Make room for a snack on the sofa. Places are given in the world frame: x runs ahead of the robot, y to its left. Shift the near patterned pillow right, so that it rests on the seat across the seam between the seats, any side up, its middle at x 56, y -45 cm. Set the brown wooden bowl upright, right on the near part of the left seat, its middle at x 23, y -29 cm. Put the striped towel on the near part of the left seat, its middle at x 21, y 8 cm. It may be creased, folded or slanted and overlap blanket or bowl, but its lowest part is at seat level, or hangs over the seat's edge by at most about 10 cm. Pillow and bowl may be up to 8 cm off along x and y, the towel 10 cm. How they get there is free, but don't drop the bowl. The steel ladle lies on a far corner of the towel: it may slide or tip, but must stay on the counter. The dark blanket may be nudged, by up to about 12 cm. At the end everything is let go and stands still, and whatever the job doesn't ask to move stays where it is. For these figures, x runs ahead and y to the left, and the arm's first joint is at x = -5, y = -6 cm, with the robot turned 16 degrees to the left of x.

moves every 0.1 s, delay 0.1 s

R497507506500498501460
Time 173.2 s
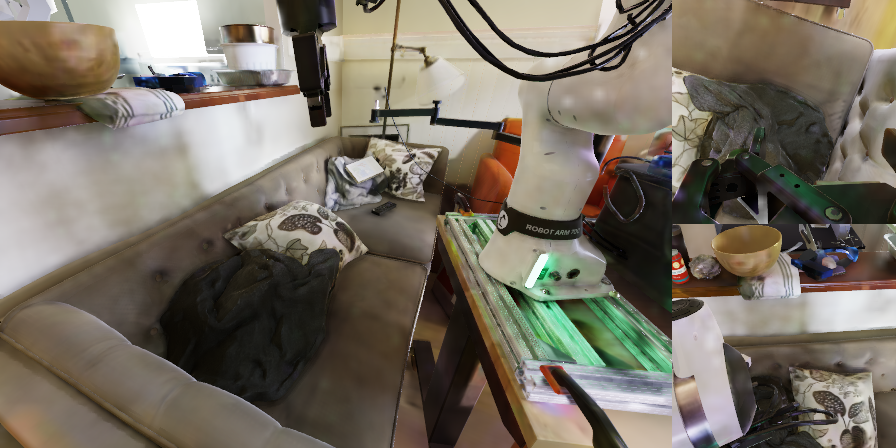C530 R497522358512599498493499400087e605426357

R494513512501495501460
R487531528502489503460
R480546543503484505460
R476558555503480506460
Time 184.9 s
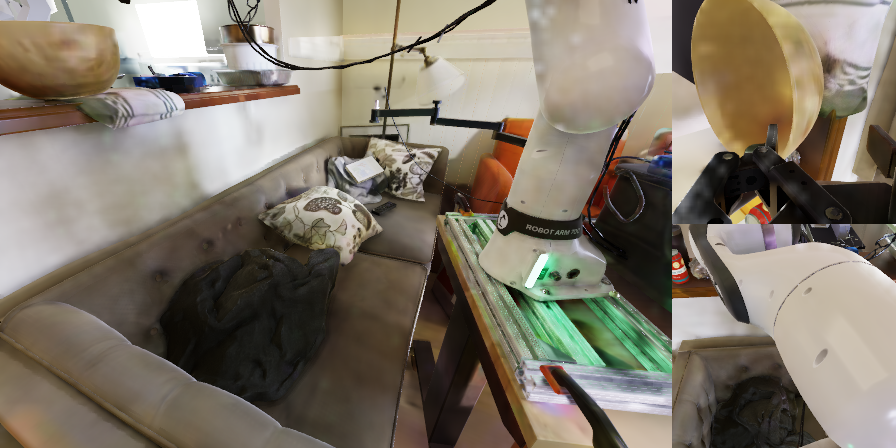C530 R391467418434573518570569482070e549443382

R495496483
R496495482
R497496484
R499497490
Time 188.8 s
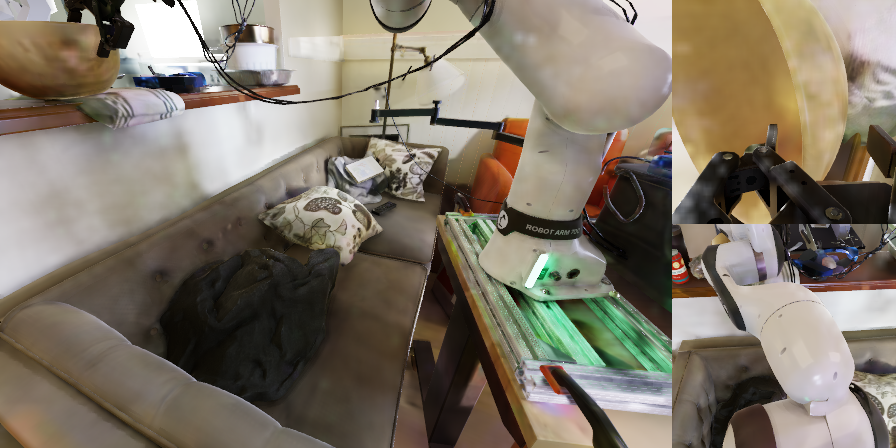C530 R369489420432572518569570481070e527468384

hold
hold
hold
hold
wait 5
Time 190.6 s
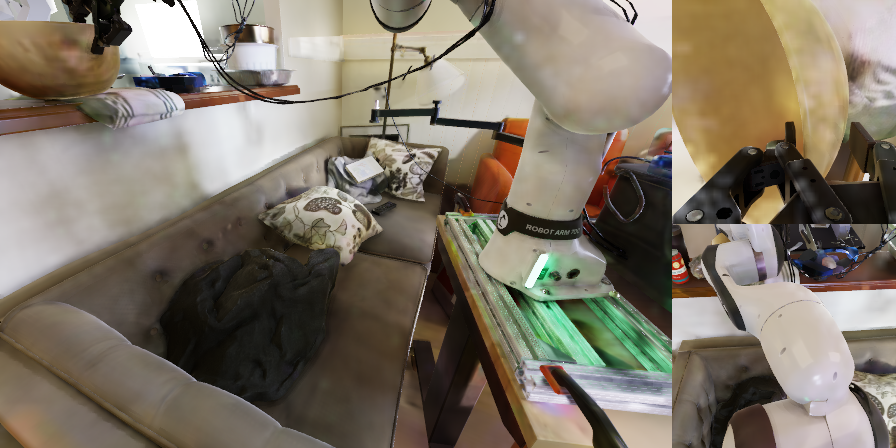C530 R369489420432572518569570482040e527468384

R501499501500501500465
R499498501500501501471
R499494501500501502474
R501490500500500502475
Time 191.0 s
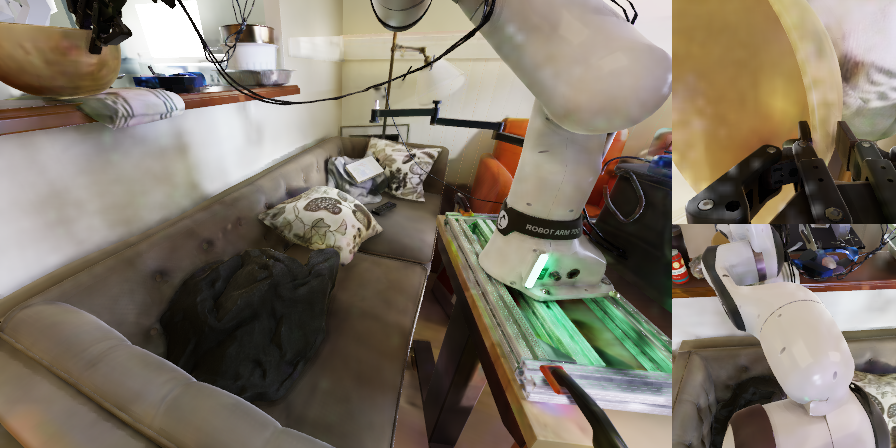C530 R370491420434573518570569482025e527468384

R504488499500500501475
R512482497499500500490
R519476495
R525471493498500499490
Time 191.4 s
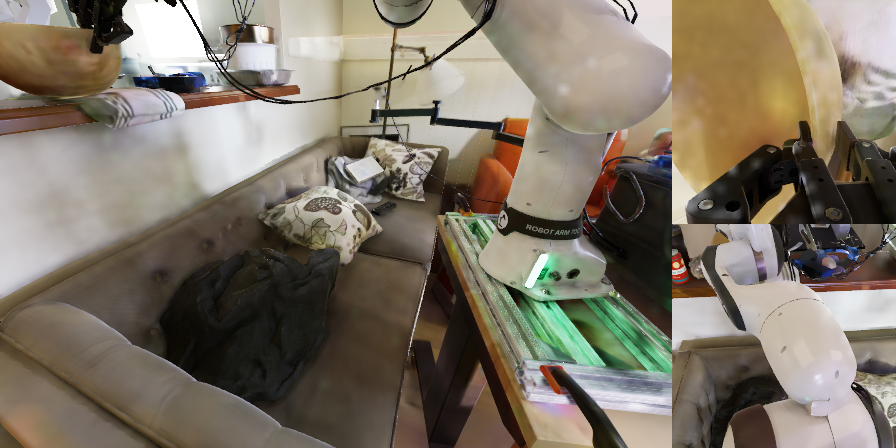C530 R371490420434573518571568482025e529466384

R529467490498500498490
R525471489
R520477488
R512484489
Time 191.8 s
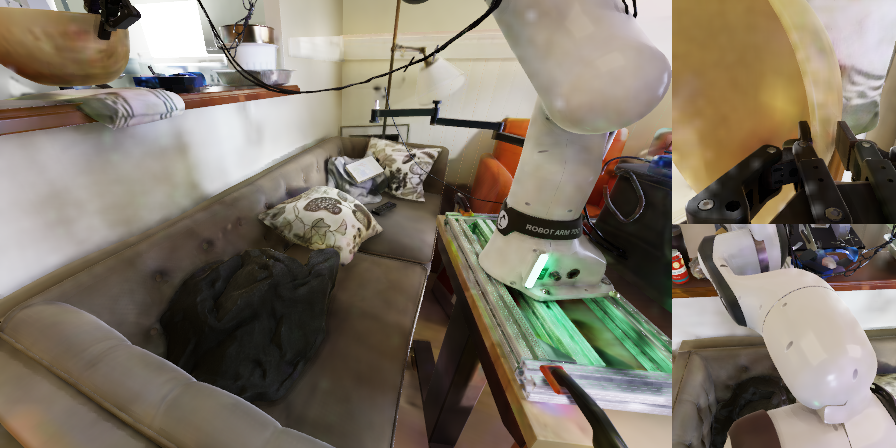C530 R378484420437575519573566481025e534458384

R506489491
R501491493497499501490
R499490494497499502490
R498490495498499502490
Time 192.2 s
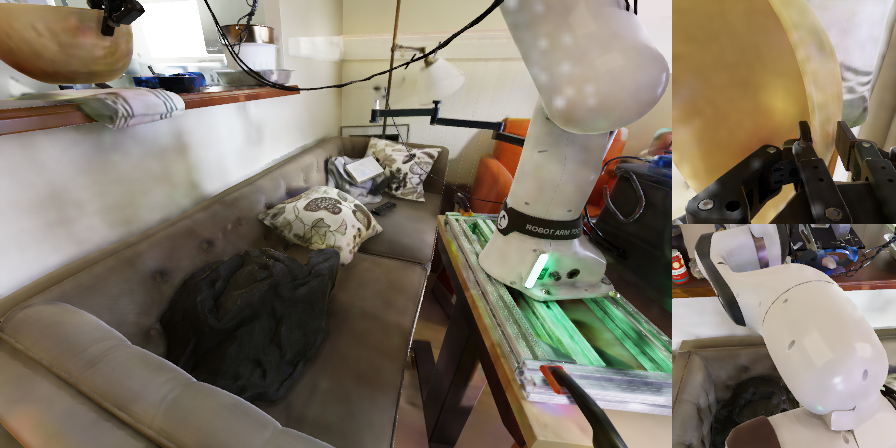C530 R381483418438576518574565481025e537454383

R498491497
R498494499
R498497500
R498499501
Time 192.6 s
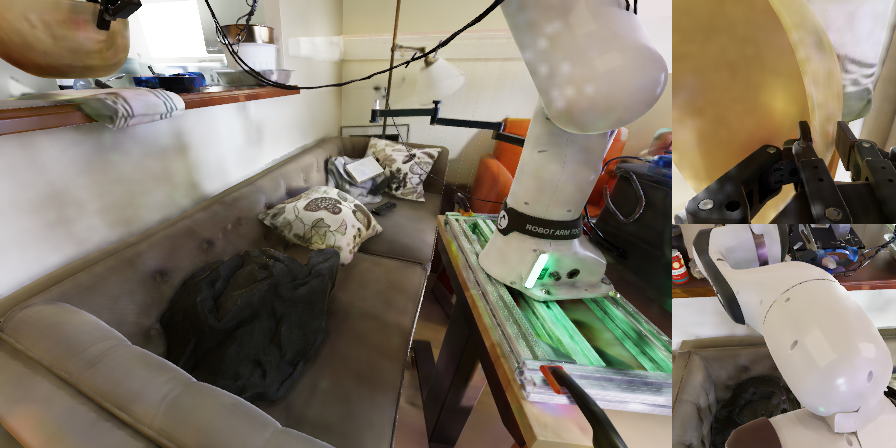C530 R381481417437575517573566480025e538454383

R498500501
R498500501
R498500501
R498500501
R498500501
R498500501
R498501501
R498501501
R498501501
R498501500
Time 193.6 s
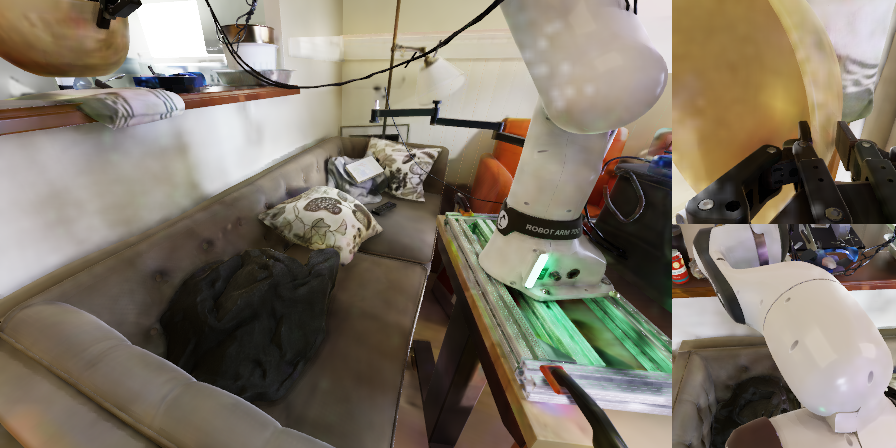C530 R381480417436575517573566480025e537454383

hold
hold
hold
R500500498
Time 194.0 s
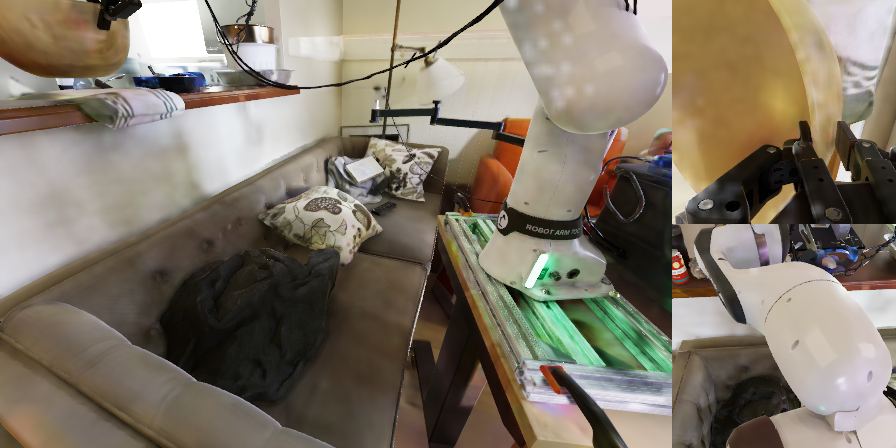C530 R381480418436575517573566480025e537454383

R500500498
hold
hold
hold
hold
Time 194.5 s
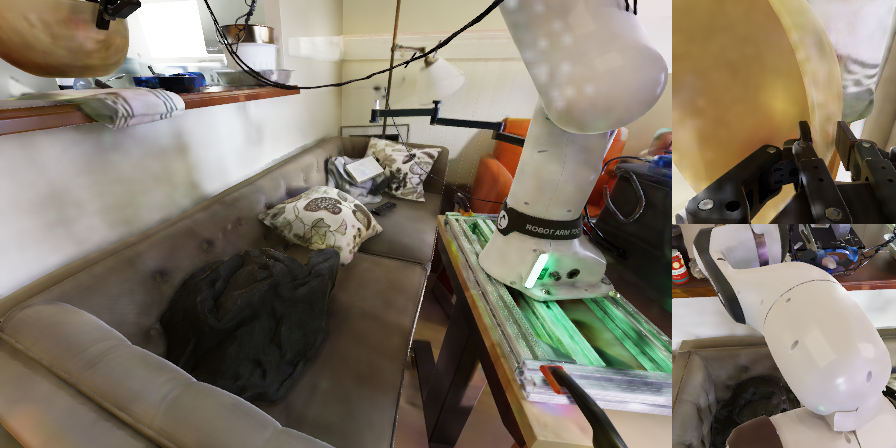C530 R380480417436575517573566480025e537454383

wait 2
R509500497500502500490
R518500495499503499490
R542501487499507498490
R564500481498511498490
R585502479498515497490
R600505479498517497490
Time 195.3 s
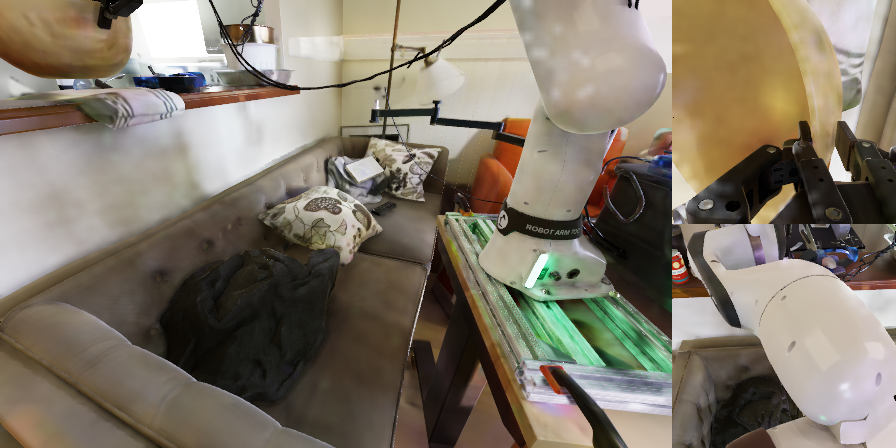C530 R386480413438576517573565476025e543448381

R607515483499519496490
R610524487499521497490
R607535493499523498490
R604542497500524499490
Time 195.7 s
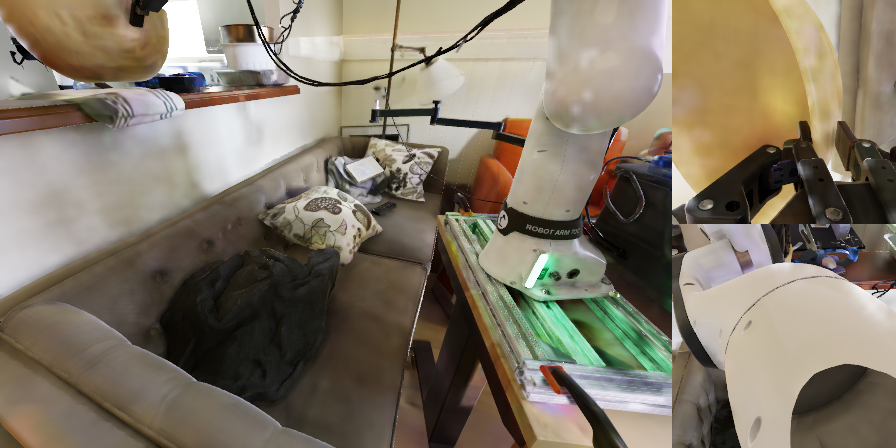C530 R409482405444579524571561463025e562433371

R599550502501525500490
R595555506503526501490
R591560508503526501490
R588562509503526502490
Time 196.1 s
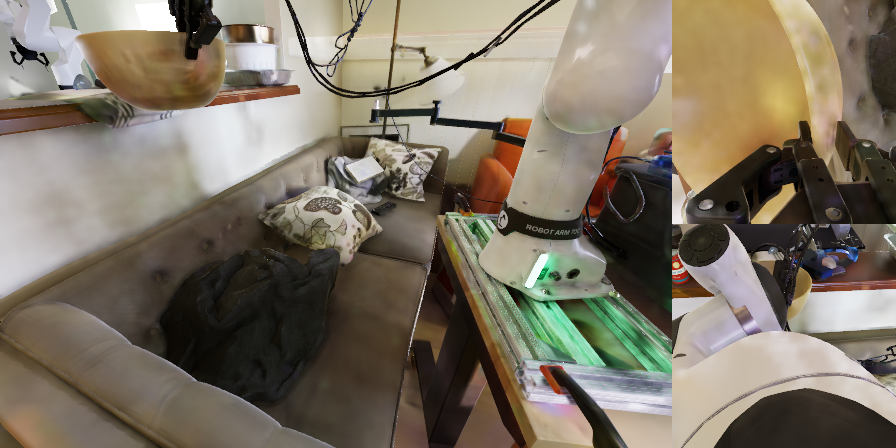C530 R432497403453581534562558447025e578427362

R586562509503526502490
R584561509504526502490
R583559509504526502490
R582558510505526502490
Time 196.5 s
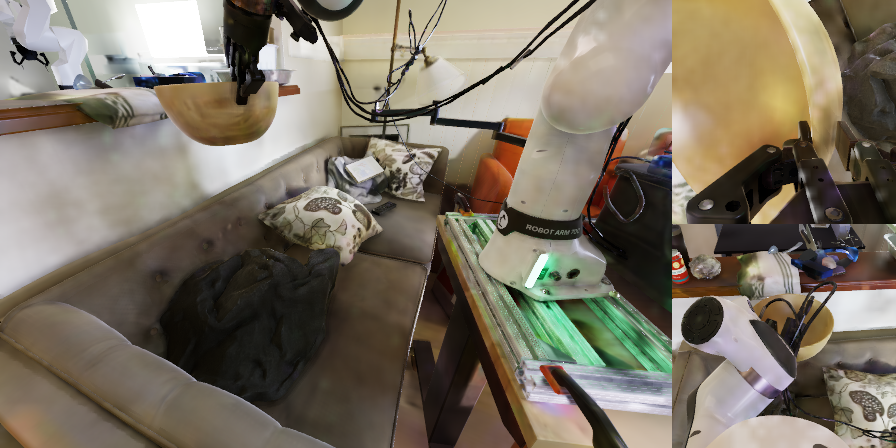C530 R454517404464582544547557432025e586426356

R582557510505526502490
R582557511505526502490
R582556511505526502490
R581556512506526502490
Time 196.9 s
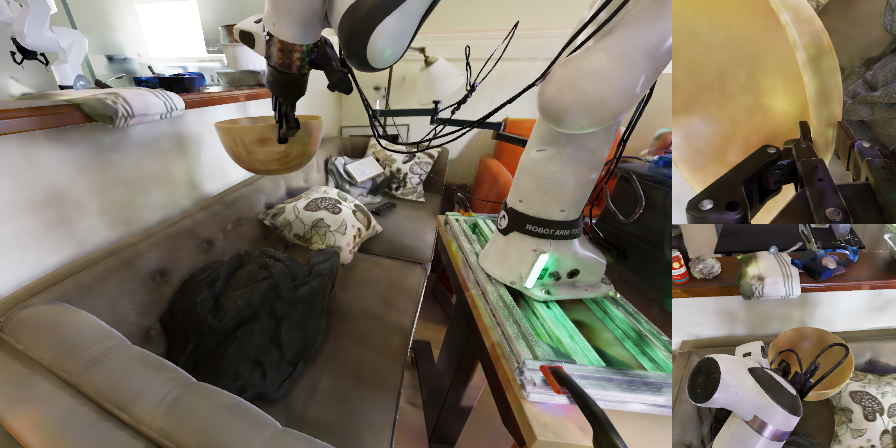C530 R471534404475583551531556424025e588426352

R581555513506525501490
R581555514506525501490
R580555515506525500490
R579557514506526499490
